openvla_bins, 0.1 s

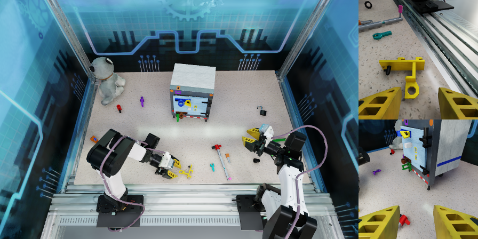R 285 68 885, -75 -43 51, 64 -66 39, 33. L -10 242 972, 87 47 13, -36 80 -49, 38. Camera 984, -1 -51 -86

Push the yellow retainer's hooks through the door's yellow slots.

128 128 128 128 128 128 91 129 129 128 128 128 128 105
